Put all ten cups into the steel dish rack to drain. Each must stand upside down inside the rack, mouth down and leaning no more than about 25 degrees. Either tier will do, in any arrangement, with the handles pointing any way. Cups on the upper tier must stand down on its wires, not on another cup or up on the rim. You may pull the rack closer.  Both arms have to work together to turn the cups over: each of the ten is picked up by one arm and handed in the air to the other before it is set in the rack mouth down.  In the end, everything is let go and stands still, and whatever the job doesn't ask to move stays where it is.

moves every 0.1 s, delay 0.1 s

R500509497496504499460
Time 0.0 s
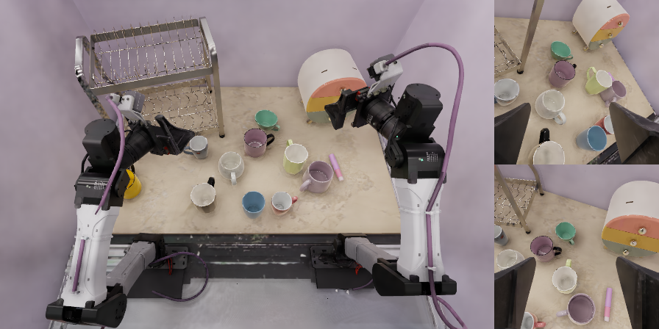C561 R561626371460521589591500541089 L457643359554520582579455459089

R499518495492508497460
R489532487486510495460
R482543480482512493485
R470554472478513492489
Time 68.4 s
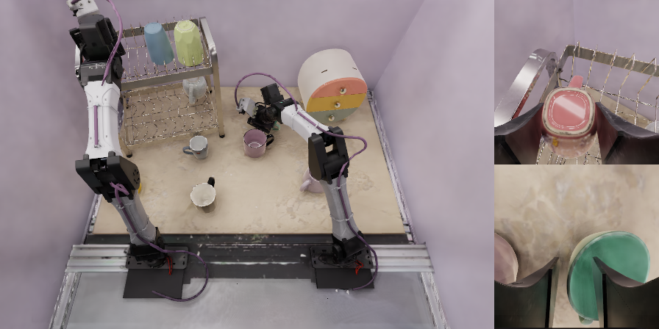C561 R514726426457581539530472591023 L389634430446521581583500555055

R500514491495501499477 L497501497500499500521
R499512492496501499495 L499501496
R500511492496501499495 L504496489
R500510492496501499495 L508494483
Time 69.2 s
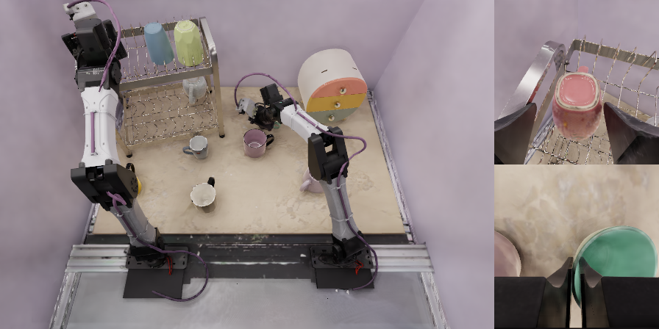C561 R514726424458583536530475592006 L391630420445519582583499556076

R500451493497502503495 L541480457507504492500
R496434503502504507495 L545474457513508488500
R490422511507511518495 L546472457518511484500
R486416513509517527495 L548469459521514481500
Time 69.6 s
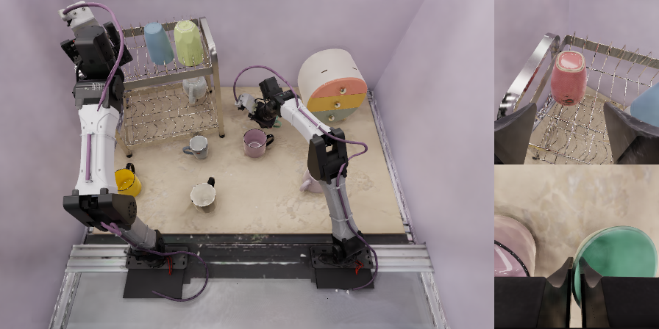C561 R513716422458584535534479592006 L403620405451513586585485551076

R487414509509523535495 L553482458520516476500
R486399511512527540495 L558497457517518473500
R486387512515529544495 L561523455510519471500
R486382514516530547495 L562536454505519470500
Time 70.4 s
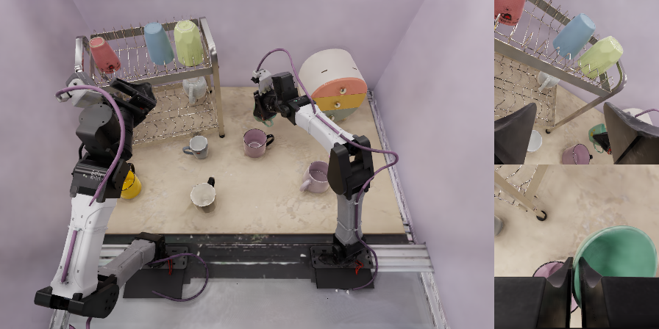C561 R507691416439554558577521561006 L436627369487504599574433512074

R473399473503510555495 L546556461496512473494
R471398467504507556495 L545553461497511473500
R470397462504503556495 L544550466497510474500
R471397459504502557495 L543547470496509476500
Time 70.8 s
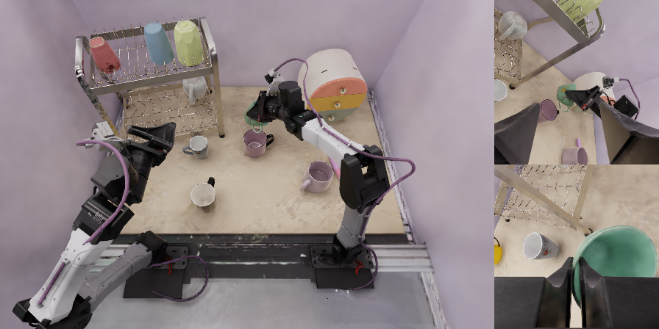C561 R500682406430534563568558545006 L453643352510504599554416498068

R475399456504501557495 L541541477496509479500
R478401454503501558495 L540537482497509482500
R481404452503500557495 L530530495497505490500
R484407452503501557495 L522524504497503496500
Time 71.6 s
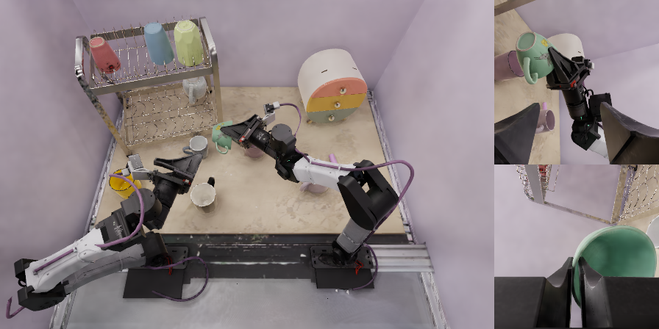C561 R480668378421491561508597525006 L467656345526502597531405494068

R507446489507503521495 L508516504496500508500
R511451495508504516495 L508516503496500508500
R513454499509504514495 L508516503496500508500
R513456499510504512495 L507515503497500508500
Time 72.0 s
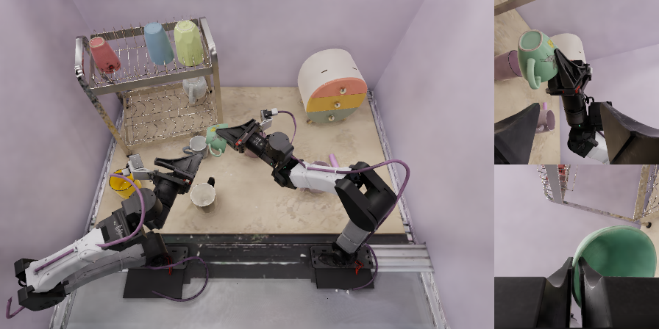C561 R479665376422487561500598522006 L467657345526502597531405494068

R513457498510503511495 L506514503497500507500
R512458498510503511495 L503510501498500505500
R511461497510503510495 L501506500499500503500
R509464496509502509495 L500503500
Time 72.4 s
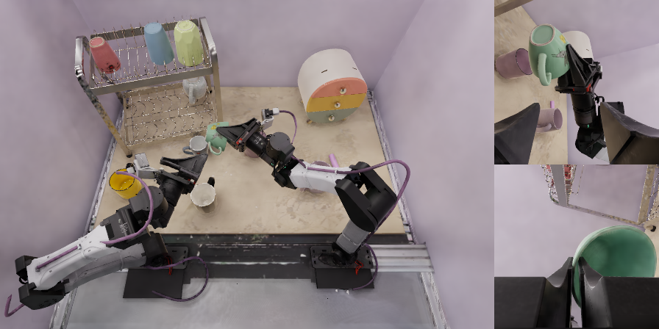C561 R480661376424482562497597525006 L469660346525506596536407497068

R507473496507501506495
R504485498504500504495
R501496500
R499504502
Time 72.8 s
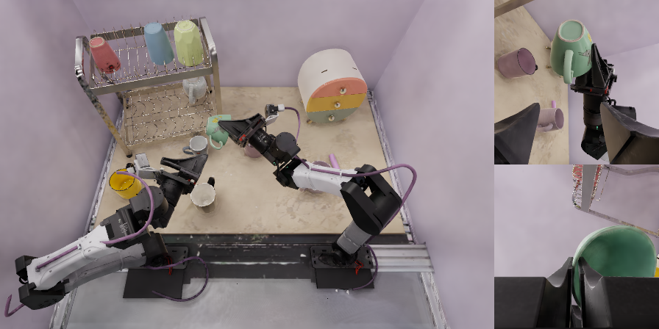C561 R482653374426472561490594532006 L469660346525507596536407497068

R498506503
R498507503
R499506503
R498506503
R498506502
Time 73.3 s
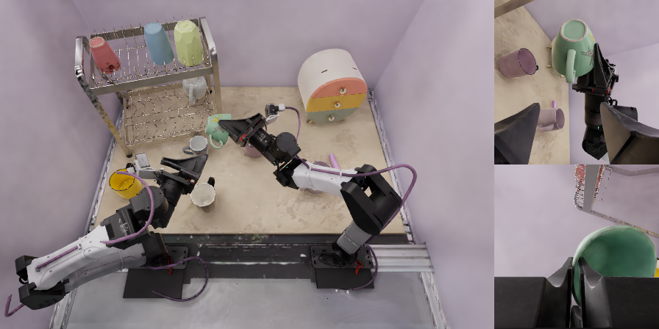C561 R482653375426472561490594532006 L469660346525507596537407497068

R498506501
R497506501
R498506502
R498505502
R499504501
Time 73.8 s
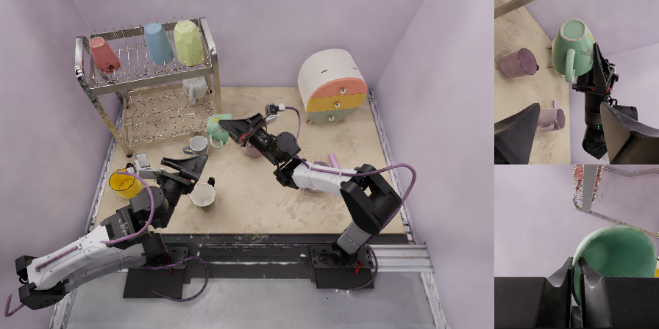C561 R482654375426473562491595531006 L469660346525507596537407497068

hold
hold
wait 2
L505490504506501495500
L511479508512502489500
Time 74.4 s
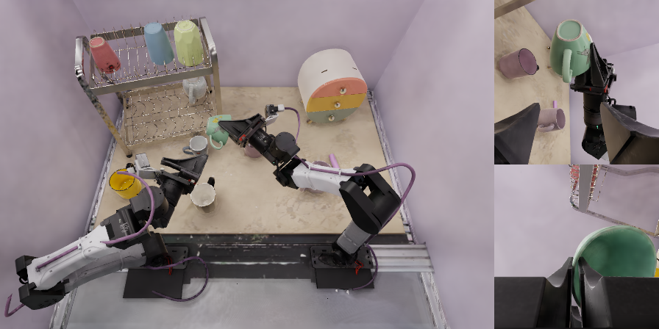C561 R482654375426474562491595530006 L469660346525506597537407496068

L518482521516502489500
L522485531518502489500
L521491541515501493500
L521491543512502495500
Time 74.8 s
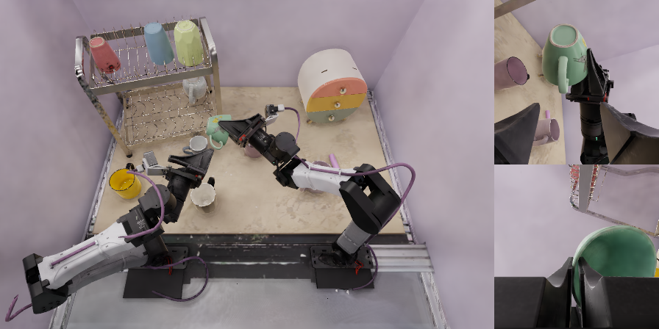C561 R482654375426474562491595530006 L474664355523497597535407489068

L515489535508503497500
L509492527504502498500
L505487513504503497500
L502478505506503495500
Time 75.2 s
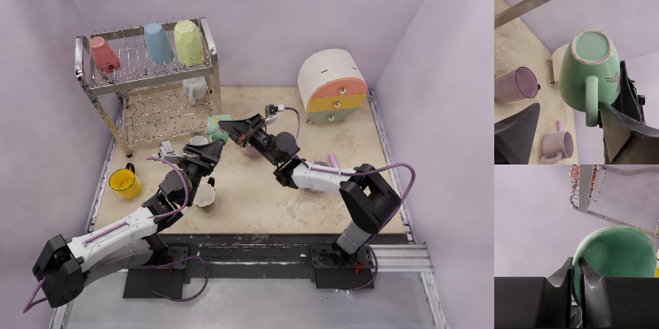C561 R482655376426474562492595530006 L478671366523499597539408491068

R498498498 L500477502505502495500
R498498498 L500478502505501496500
R499498498 L500480501504501496500
R499498499 L500480501504501496500
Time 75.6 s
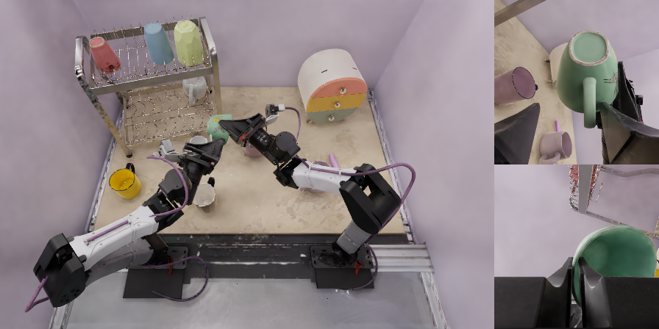C561 R482655376426474562492595530006 L478670366523498597538408489068

L499481501504501496500
L499484501504501497500
L499490500502500498500
L500494499
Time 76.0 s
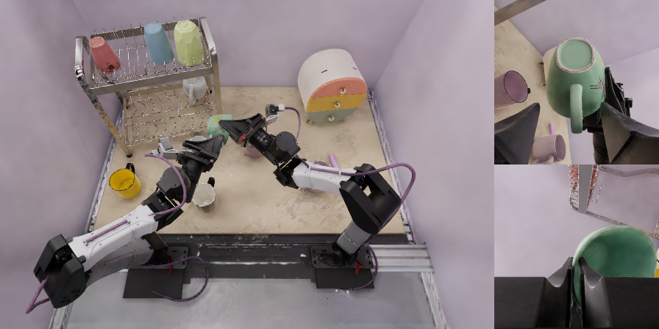C561 R482655376426474562492595530006 L478666367524495597535407486068

L500497499
hold
L500503499
L500504500
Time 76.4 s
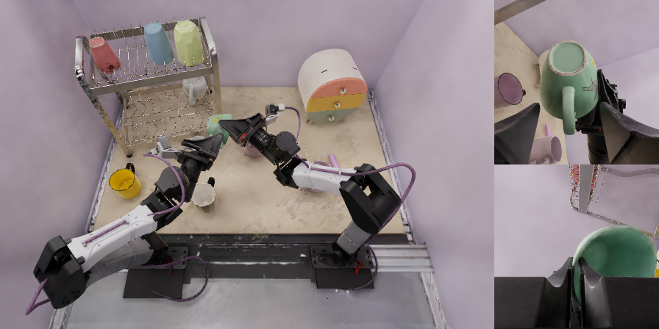C561 R482654376426473562491595530006 L478664367524493597534407485068

L500504500
L499504500
L500504500
L500504500
L500503500
L500503500
L501502500
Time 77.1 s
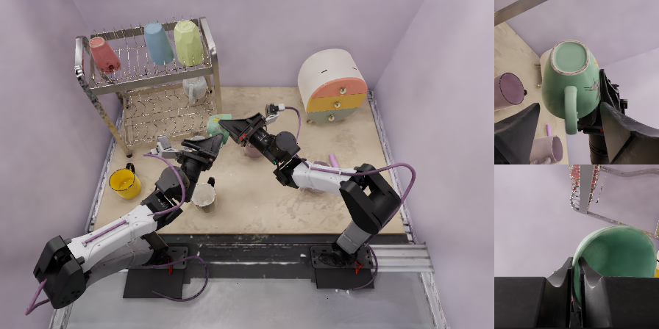C561 R482654376426473562491595530006 L478665367524494597535407486068

hold
hold
L501501500500501500460
L501501500500501500460
L501501500500501500460
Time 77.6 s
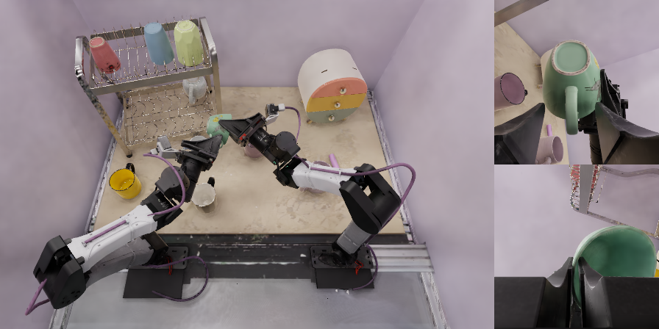C561 R482654376426473562491595530006 L478664367523494597535407486045

L500502500500500500466
L500502500500500500468
R498500497 L500502501500500500490
R498500497 L500502501500500501490
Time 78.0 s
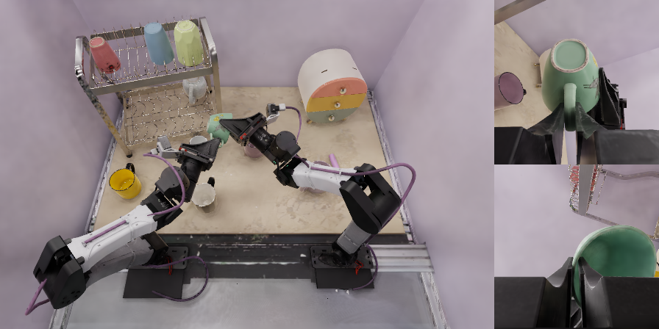C561 R483654376427473563492595531006 L478664367524494597534407486011

R499500497 L500502500500500501490
R499499497500499500531 L499502501
R499498496501499500531 L499502501
R505499493502498501527 L500504500
R513503492 L501501498500501500490
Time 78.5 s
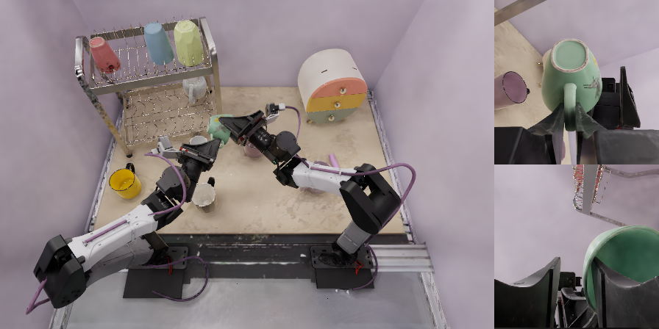C561 R482653376427472562490594531036 L478666367524495597536408487011

R527518487500498497500 L496502498500502503490
R540531482498497494500 L489504499499503506490
R557548484493496484500 L471507505500500515490
R567561489488497475500 L455507511502498521490
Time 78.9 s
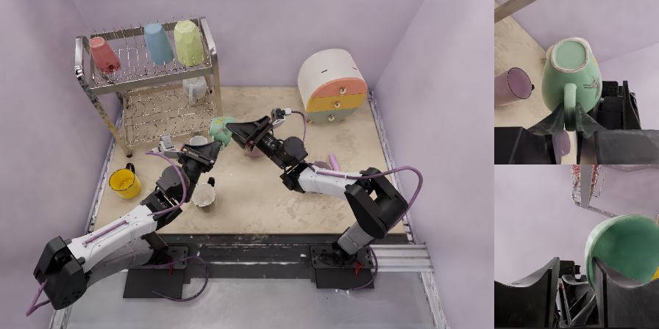C561 R492658371424474560491595530036 L475668367525499597542410488011

R571562491484497465500 L444509518505495530490
R569567489481497457500 L442512522506494537490
R565568485479496452500 L444515525507493541490
R564572483477496449500 L445514528509492543490
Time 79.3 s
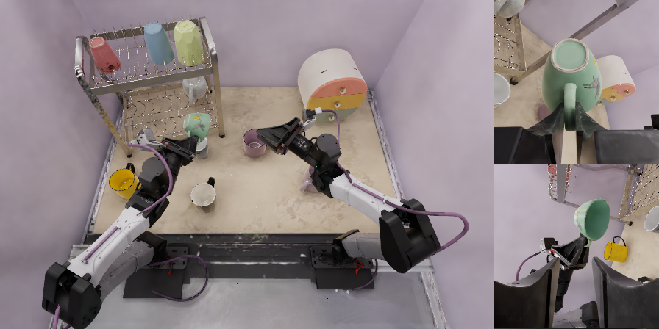C561 R515662370422497562517595525036 L454673375512504599569428494011

R566570483476496448500 L447514535510491543490
R572568480477497446500 L447508542513489542490
R577564479477498445500 L454502549514490537490
R580560476478498444500 L459496554516490532490
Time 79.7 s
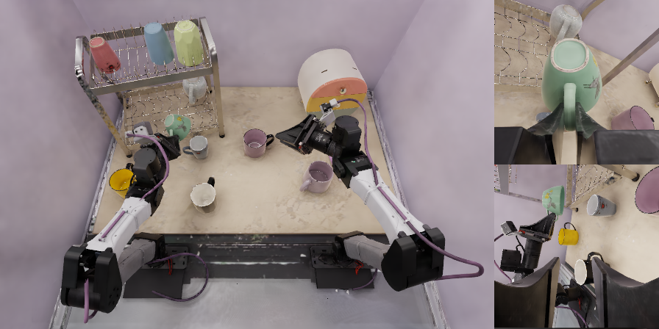C561 R531669372429533563552584515036 L436688387498512599592462506011

R581560477477498443500 L469492554516493525490
R581563478476499443500 L476485554517494520490
R579567477475500445500 L482477559518495515490
R579563477475500447500 L485474564518496512490
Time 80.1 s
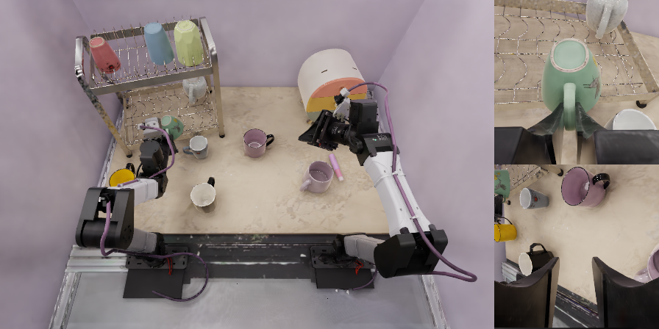C561 R550676373454566559585553506036 L429703401492516598598485511011

R579559479477501448500 L486480570514497510490
R579556481478501450500 L484488573509498509490
R570555483481501456500 L485486569506499508490
R562553486483501461500 L487483564504501506490
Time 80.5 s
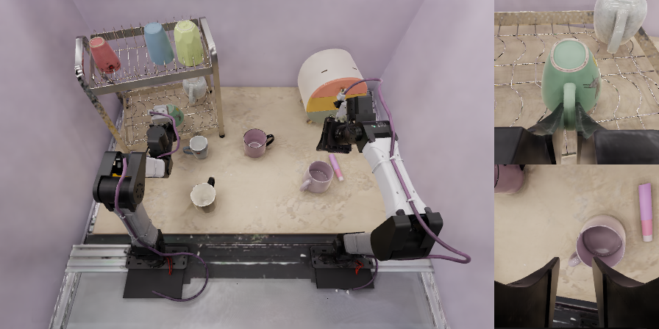C561 R568687373487585551599515501036 L425709421489515598599495512011

R546550484485501472500 L489480554503502504490
R533548482485501480500 L492480547502504503490
R522536481487500487500 L493482541500504502490
R517526481488500491500 L494484536499504502490
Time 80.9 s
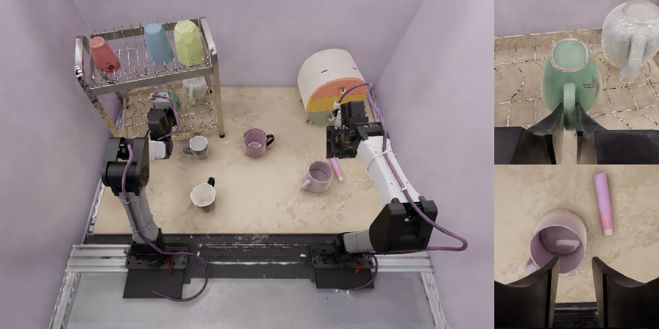C561 R576697372503589545600497499036 L422709436490516598600500510011

R514519482489499493500 L494482534500504501490
R513518482489499494500 L494481532500504501490
R512518482489499494500 L494481529501504500490
R512518482489500494500 L493480525503503500490
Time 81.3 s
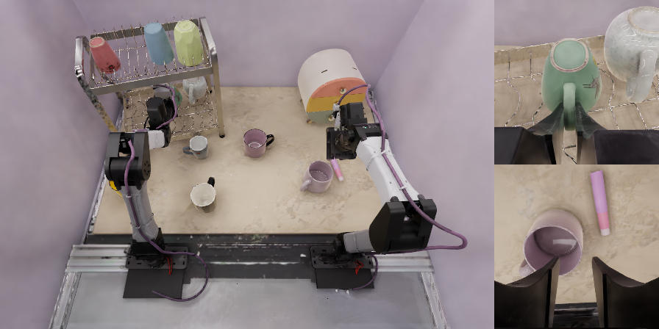C561 R576698372504589545600496499036 L421709445493521597600502506011

R512518482489500494500 L495480518504502499490
R512518482489500494500 L496480512505501499490
R511517482490500495500 L497478509506501499490
R509513484492500496500 L497475509507500499490
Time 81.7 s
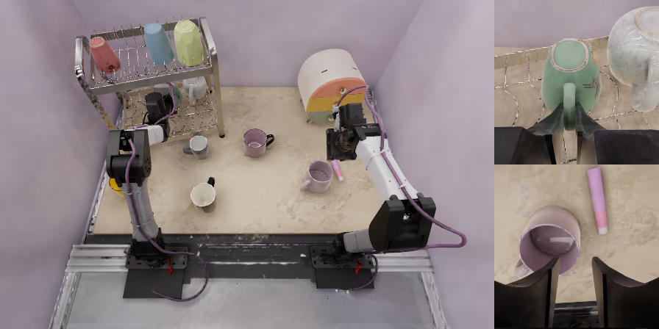C561 R578701370506591541600493500036 L421711447494524597600503505011

R505506489495500498500 L497473509507500499490
R502501495 L497473509508500499490
L497474508507500499490
L497480505506500499490
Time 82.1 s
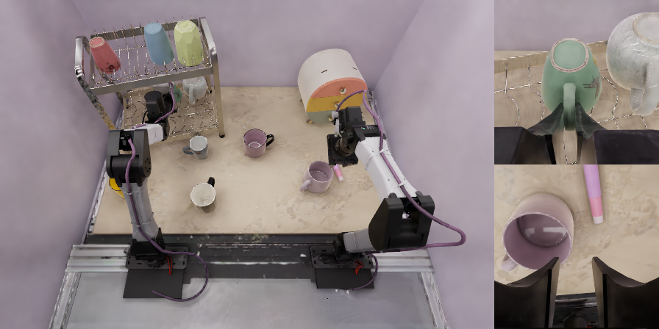C561 R579702367508593536600491501036 L420708448495522597600502505011

L499485503505500499490
R499499502 L500488502504500500490
R499499502 L501490501503500500490
R499499502 L502492501
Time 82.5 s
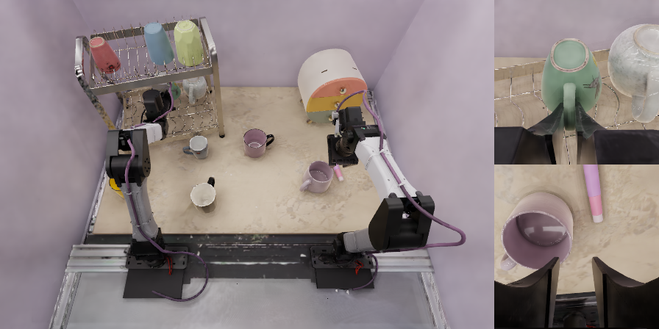C561 R579702367508593536600491501036 L419706449495520598600502505011

R499499502 L501493500
R499499502 L502494500
R499499502 L501495500
R499499502 L501495500
R499499502 L501495500
R499499502 L501495500
L501495500
L501496500
L500496500
L500496500
L500497500
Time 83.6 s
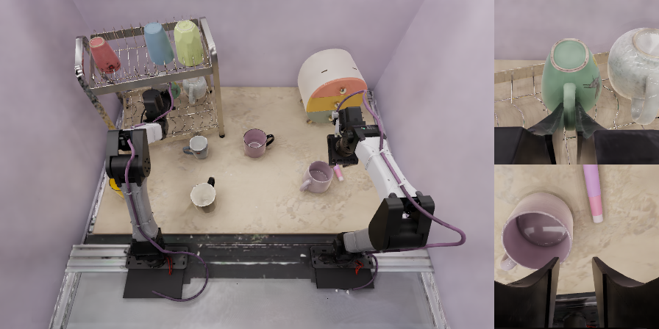C561 R579702367508593536600491501036 L419705449495519598600502505011

L500497500
hold
hold
L500503499
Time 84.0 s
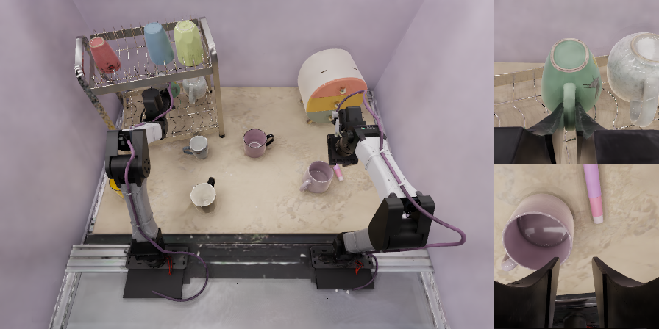C561 R579702367508593537600491501036 L419704449495518598600502505011

L500503499
L500503499
R500505505503500500500 L500504499501500500490
R499510510505500500500 L500506498503500500490
R499519510504500500500 L500512497
R499528506 L499520496
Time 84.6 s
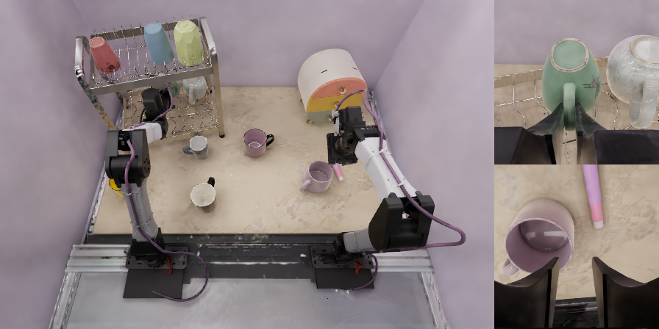C561 R579704369508591540600491500036 L419702450495514599600502505011

R499532503 L500531494
R499534502 L500538494497500500490
R499533501 L500543495495500499490
R499532501 L500549495493500499490
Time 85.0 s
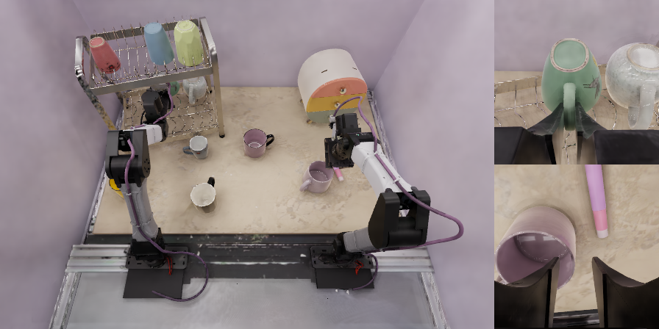C561 R579713370508591540600491500036 L419701449495510599600502505011

R499531499 L500551495492500499490
R499529497499500500500 L501552494490500500490
R500522494498500499500 L501547494491500500490
R500514493497500499500 L500543494492500500490
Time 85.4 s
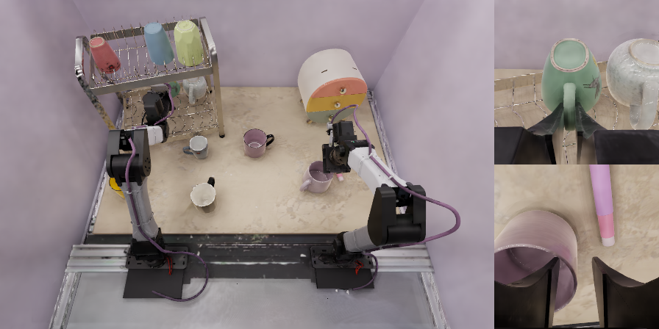C561 R579720369508592539600491500036 L419703450495510599600502505011

R500509493497500499500 L500542494492500500534
R499507493497500499500 L500542494492500500534
R500507493497500499464 L500541494492500500530
R500507494497500499464 L500545493490500500500
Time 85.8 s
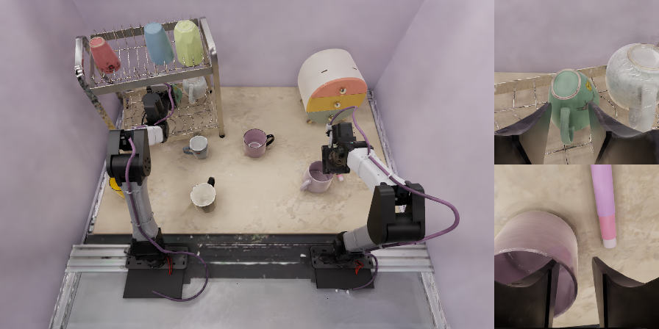C561 R579721369508592539600491500024 L419701450494507600600502505044

R500507493497500499477 L500543486490500500500
R499508492497500500494 L501539479491500500500
R499506492496499500494 L502536466491500499500
R499505492496500500494 L502526457492500499500
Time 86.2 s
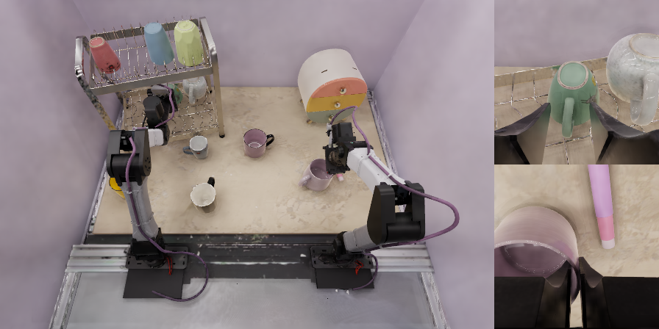C561 R580721369509591539600490499006 L420709446495512599600502505044

R500497489495500500494 L506511451493501495500
R500489486494500500494 L509498450495501491500
R500472486494500500494 L517494450494501484500
R500456487494500500494 L524499449491501477500
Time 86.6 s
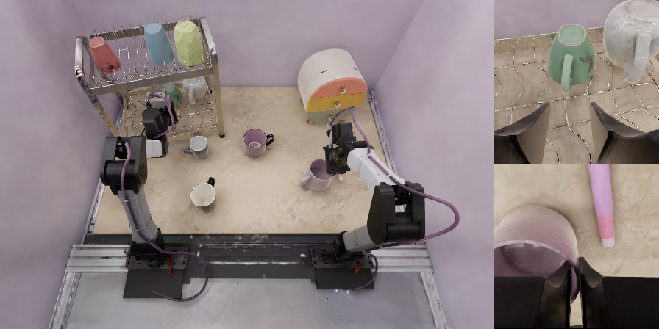C561 R580720367509593535600490500006 L421707431495515599600496506044

R497447497500500502494 L531503447488501471500
R494443509507501503494 L538508444485503467500
R479449514513501510494 L545510439482504463500
R463453516517501517494 L547512436479505460500
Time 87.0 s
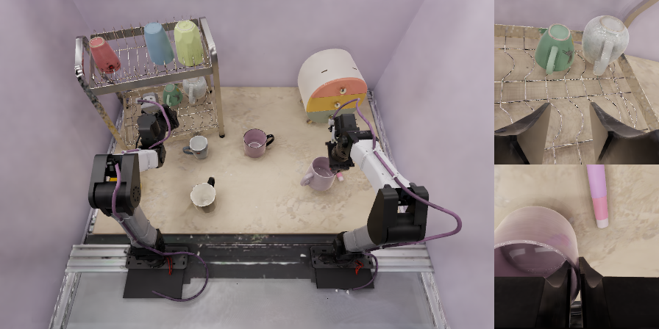C561 R579711367509594532600490500006 L428698419498515599596473506044

R439447522524501528494 L545512431475505459500
R420438529531500536494 L544512428472506459500
R407428535537500542494 L542506423469509459500
R401422538541500546494 L541501419467511459500
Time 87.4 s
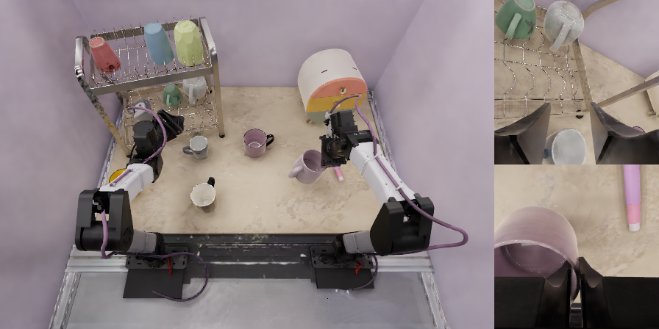C561 R562701370488587548599514500006 L441685399512520597577436503044

R400420535541500549494 L538497415464514461524
R400416535541500551494 L534496414462516462524
R401408533543500554494 L529489417461518464517
R402397532545499556494 L523480420462518464500
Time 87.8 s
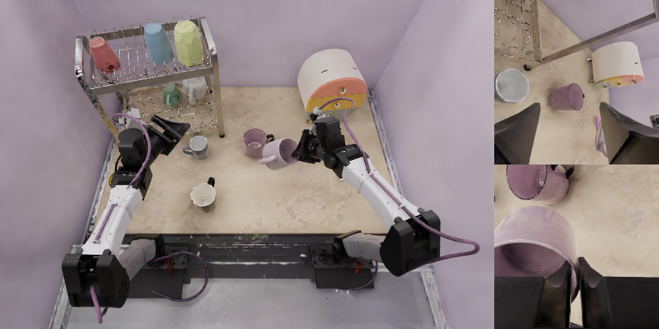C561 R534694374460563566588546508006 L450670377534526590550414506068

R406392528546500557494 L521474425465518465500
R409387525546501559494 L522472429467518466500
R414398523542501555494 L523479444471516471500
R418409517538500552494 L522484459475513475500
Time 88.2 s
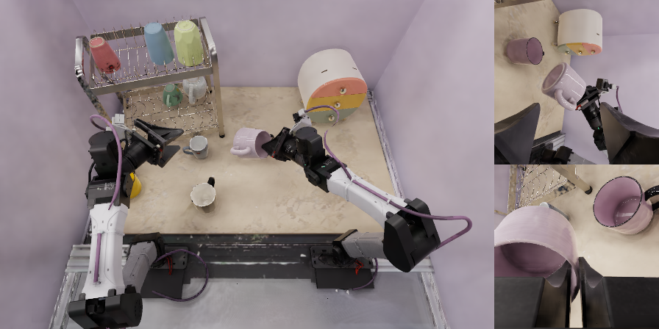C561 R510686378442531576569569524006 L454653358553526581526404514068

R430426512530499543494 L521500478478510482500
R443439509524499535494 L518511492481507487500
R466437506520501529494 L513517500484505492500
R488429507518503525494 L509518502486504495500
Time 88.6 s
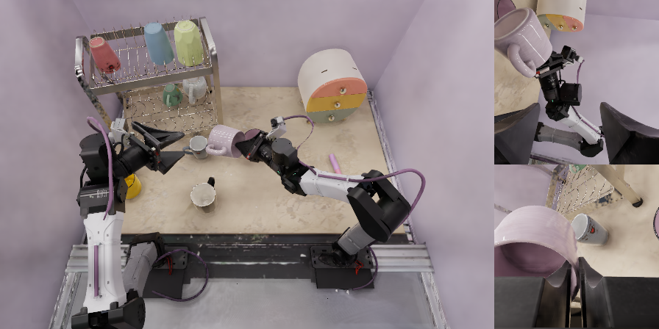C561 R492690378436516575557576532006 L458648352561524576515403519068

R500418509519504524494 L503519505487502497500
R501420509518504523494 L501520505488502498500
R501426507516503521494 L502519505489502498500
R501430506515503519494 L502519504490502499500
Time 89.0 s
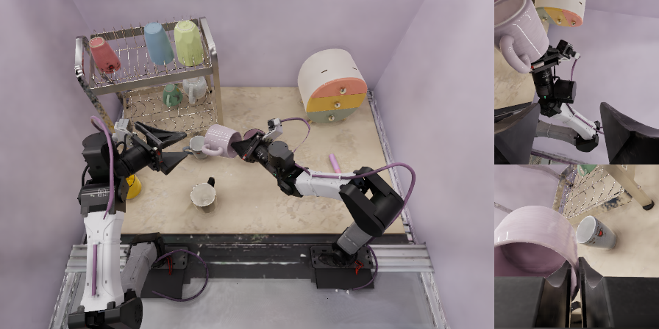C561 R490687379436510576553578534006 L459648352562525574513403521068

R501433505514502518494 L502517503490502499500
R501438504514501516494 L502514500492502499500
R501446502512501514494 L502509498495501499500
R501461501510500510494 L502504497
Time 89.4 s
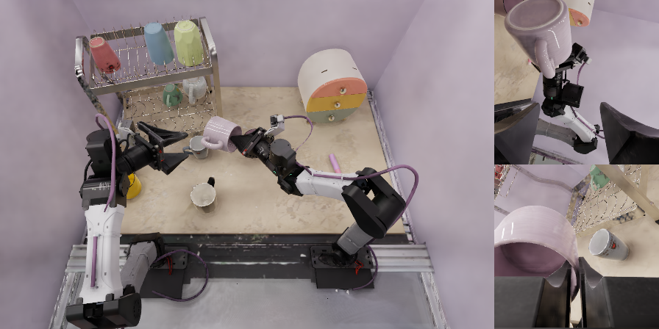C561 R490678380437500577547580538006 L459652353563530572512405529068

R501479500506500506494 L501502497
R500495500503500502494 L500502499
R500504500
R499507500
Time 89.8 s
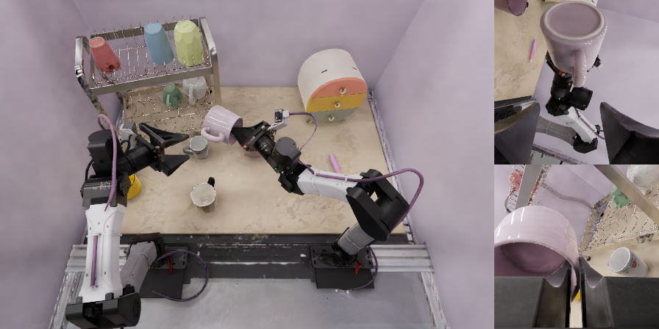C561 R490668381438488577539581544006 L460653353564531570512406531068

R499509500
R499510500498500497494
R499510500498500497494
R499510500498500497494
R499510500498500497494
R499510500498500497494
R499510500498500497494
R499509500
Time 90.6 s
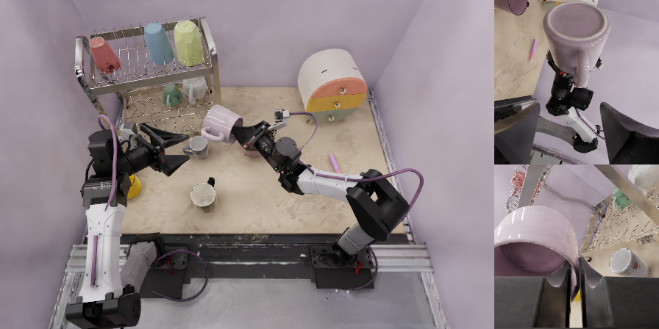C561 R490668381438488577540581544006 L460653353564531570512406531068

R499508500
R499506500
R499504500
R500503500
